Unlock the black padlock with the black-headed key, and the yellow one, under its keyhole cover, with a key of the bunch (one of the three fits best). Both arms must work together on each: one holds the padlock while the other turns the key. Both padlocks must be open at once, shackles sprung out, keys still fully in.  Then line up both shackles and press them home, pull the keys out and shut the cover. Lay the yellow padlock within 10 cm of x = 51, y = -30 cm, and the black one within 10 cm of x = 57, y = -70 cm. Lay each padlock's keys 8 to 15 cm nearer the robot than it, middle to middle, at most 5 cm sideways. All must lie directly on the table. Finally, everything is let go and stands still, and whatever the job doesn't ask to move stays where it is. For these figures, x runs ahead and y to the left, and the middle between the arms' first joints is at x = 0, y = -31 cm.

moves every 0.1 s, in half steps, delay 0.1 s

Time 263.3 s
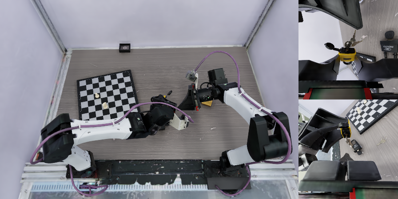C560 R528695353405531498516557580000 L511691360541550577489586450044

R505462519519500508500 L499506494497504504490
R502462521519500508500 L499504496
R502462521519500508500 L499502496
R502462521519500508500
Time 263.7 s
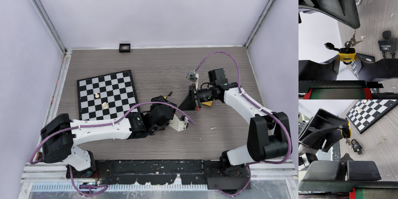C560 R528695353405531497516557580000 L511692359542551575487585449044

R502462521519500508500
R501468516517500505500
R500478510511498504500
R499492506
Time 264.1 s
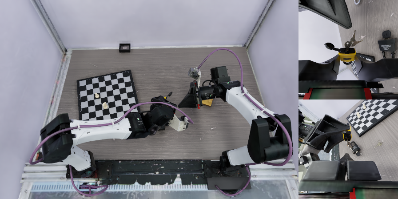C560 R528690355404528500514551585000 L511692359542551575487585449044

R499500504
R500506500
R500508500
R500508500
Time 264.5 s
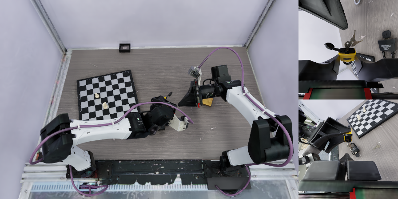C560 R528689356404527500513549586000 L511692359542551575487585449044

R500508500
R500508500
R500506500
R500504500
hold
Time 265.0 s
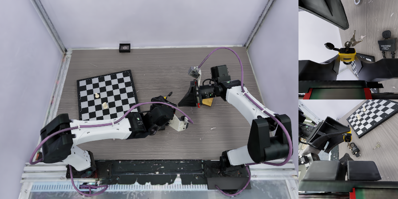C560 R528690356404527499514550585000 L511692359542551575487585449044

hold
R489502502498502498517
R479502504498502498517
R464502505498502498515
R458504506
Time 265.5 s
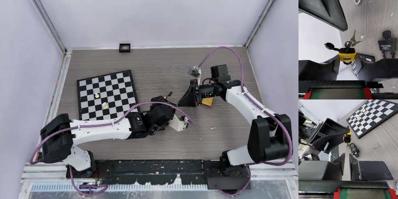C560 R527689357404526500514550585016 L511692359542551575487585449044

R462508505
R470514507497504495500
R477518506497506495500
R483520503497506495500
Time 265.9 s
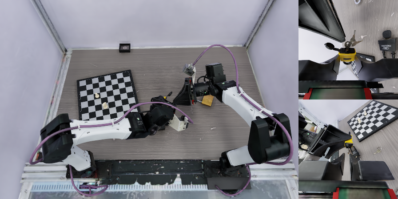C560 R522688357403526498512549586017 L511692359541551575487585449044

R483520503495506495500
R481518503497506495500
R481518503497504495500
R479520502497504495500
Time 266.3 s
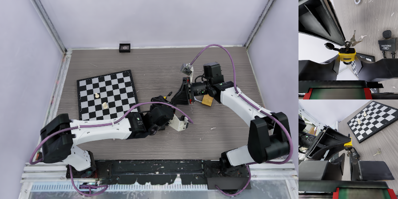C560 R519687358403525499512549586017 L511692359541551575487585449044

R481520503495506493500
R485520501497506493500
R490518500497506493500
R494518501497506495500
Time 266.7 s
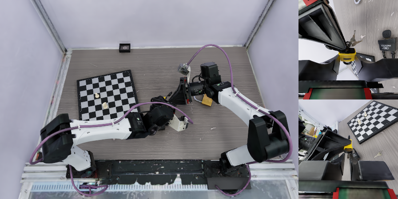C560 R517688358403526499512550586017 L511692359541552575487585449044

R496518499497504495500
R496518499497504495500
R496520497497504495500
R496518497497504495500
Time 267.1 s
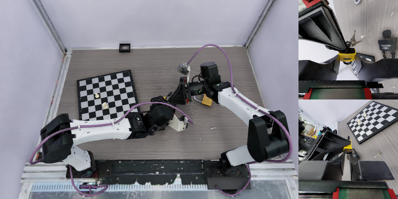C560 R517688359403526499513550586017 L511692359541552575487585449044

R498512500
R500504502
hold
hold
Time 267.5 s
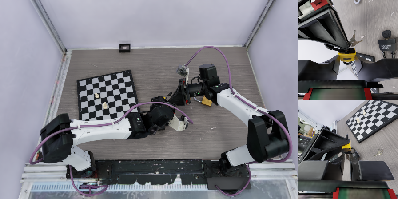C560 R517690358404528501515551585017 L511692359541552575487585449044

hold
hold
R500498498500498500483
R500498498500500500483
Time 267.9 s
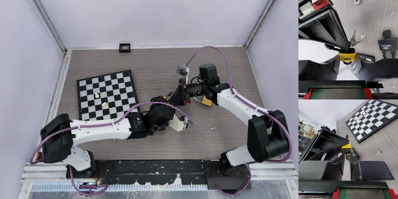C560 R517690358404528501515551585010 L511692359541551575487585449044

R500498498500500500491
hold
hold
hold
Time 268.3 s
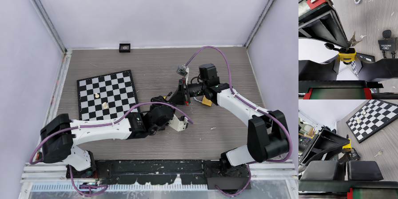C560 R516690358404528500515551585003 L511692359541551575487585449044

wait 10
R504500501502500500498 L500500500
R506502499506500499498 L500502502
R508502500515500499498 L498502502
R509502496523500496498 L498502502
R509502496519498495498 L496504501500498502490
R509504498515498497498 L492504500
R508506500500498500498 L489506502
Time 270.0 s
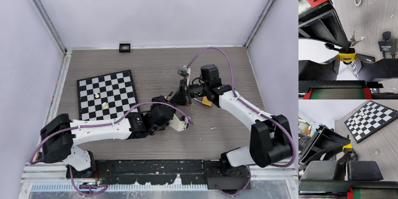C560 R518689358404529503517544588003 L512691359543551575487585449044

R508508500489498502498 L487506502499496506490
R507508497477496504498 L487506502499496506490
R509508498468496506498 L487506502499496504490
R511508498462496507498 L487506502499496506490
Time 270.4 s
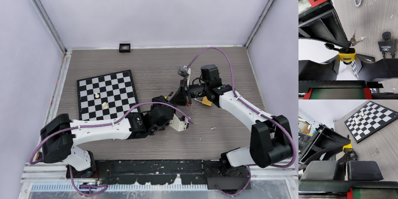C560 R518690357404528502515546588003 L512692359543551574487585449044

R511506498462498505498 L487504504501494504490
R513502498473500503498 L487502504501494504490
R512502500485500501498 L489500506502494502490
R510500500496500499498 L489500506502494502490
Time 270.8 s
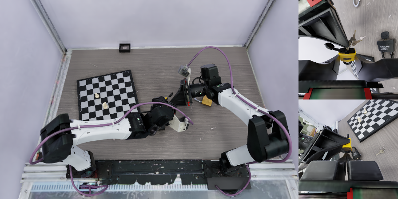C560 R518690357404527499514554583003 L512692358543552574486585449044

R508498500506500499498 L493500505
R502496500510498500498
R500494500512498500498 L509502498
R500494498508498501498 L509502496496504497490
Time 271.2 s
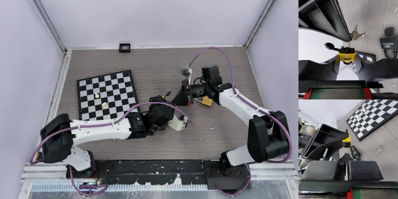C560 R520691357404528500516554583003 L509692360538551577486586450044

R500496498506498501498 L509502496496504497490
L509502496496504497490
L509502496496504497490
R500496498 L509502498
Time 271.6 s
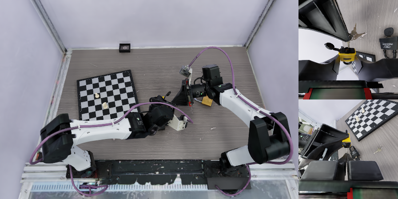C560 R520691358404529501517551584003 L510692359539551576487585449044

R500496498 L507500497
R498496498 L504498499
R499496496
R499496496
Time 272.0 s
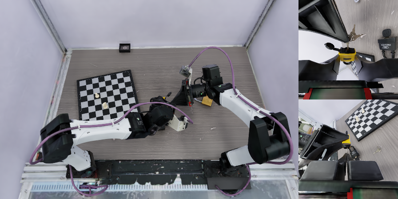C560 R520691358404529501516551585003 L510692359540552575487585449044

R498496498
R498496498
R498498498
hold
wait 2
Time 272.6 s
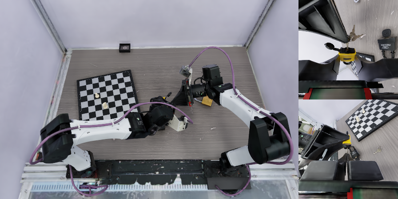C560 R520691358404528501516551585003 L510692359540552575487585448044

hold
hold
R506500499 L504496501
R511500498 L504496501502502498490
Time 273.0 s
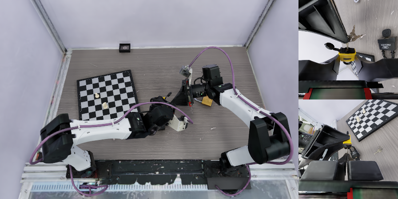C560 R520690357404528500515551585003 L510692359540552575487585449044

R523502496 L504498499
R536502495 L507500497
R550496493502500498498 L503498496
R557490490504498499498 L501498494
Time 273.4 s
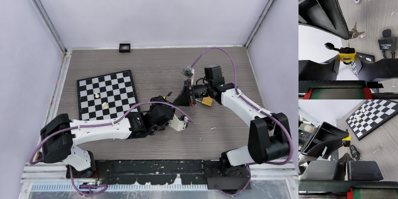C560 R523691357404528501516552584003 L511692359540552575487585449044

R563474492511496496498 L494490489
R568456497517494495498 L485484481
R569448499524492492498 L476478475
R570452497524490490498 L469478470
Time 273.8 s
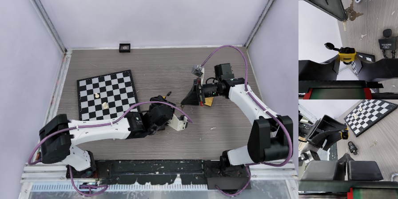C560 R534686358405531505518543588003 L509689358541551576488585449044

R562466497523490486498 L466486467
R555474498523488484498 L463496469499500506490
R542484506528488483498 L463506471499500508490
R535494517531490477498 L462514473498498510490
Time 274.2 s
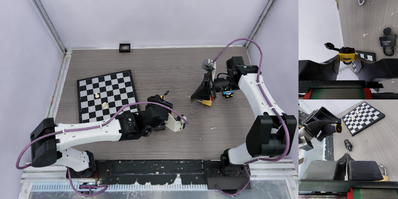C560 R542681360406534506517531593003 L507683355544549575491586450044

R521512530535492474498 L464520473498498512490
R512520545538494473498 L466526475498498512490
R493532560544494472498 L470530478498498512490
R478540573550494471498 L471532480498498510490
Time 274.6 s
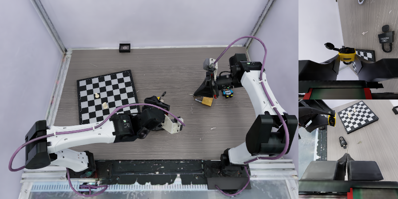C560 R544681364409540509516514598003 L504681352544549575491586449044

R451552584555494470498 L475534481500498510490
R438564592557498470498 L479536484500498510490
R421568605561504471498 L482540486500498510490
R408570619566506472498 L484540489500498508490
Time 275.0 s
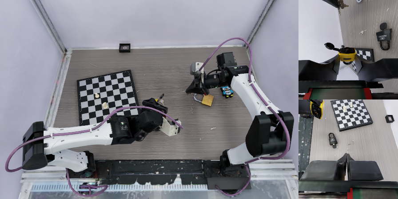C560 R536689372413548512507488599003 L502682350544550575490585449044

R391576632570510475498 L486544489500498508490
R379582642572512475498 L492542490501498506490
R368582640574516477498 L497540493
R362574639577516478498 L501540496
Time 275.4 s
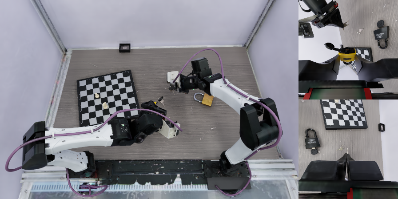C560 R517703384418553521498461592003 L501686349542552575488585448044

R384564620572518485498 L500540498
R406550608565518490498 L501540496
R446524592553518498498 L501536496
R469508576544518502498 L501534496501500506490
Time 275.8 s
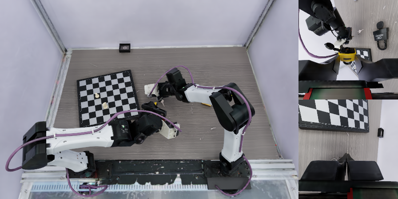C560 R499723393424556533492442581003 L501687349543550575490585449044

R484498552534514504498 L499536496500500508490
R492508529524512504498 L497536495500500508490
R497520506516510501498 L497538495500500508490
R499532494512508500498 L497536495500500508490
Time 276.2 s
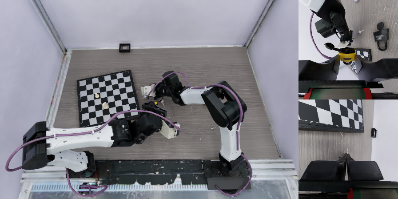C560 R497725398424550542496432573003 L502688349543550575490585449044

R498532487510508500498 L496532497500500508490
R501540482506508499498 L500516498
R507540485503510496498 L500504500
R506530491503512496498
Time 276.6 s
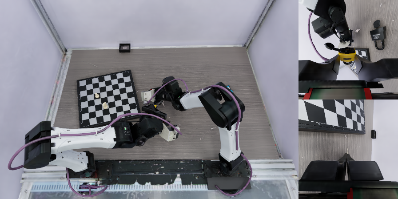C560 R496727394423546543497428570003 L501692349542552575487585449044

R507532493499510496498
R509532494497510495498
R511532496495510495524
R511532498495510495524
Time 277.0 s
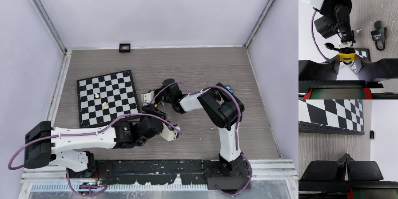C560 R495727394423545544497427569004 L501691349542551575488585449044

R511532498495510495521
R508526501497510495500
R506518503496510497500
R503504505500506498500
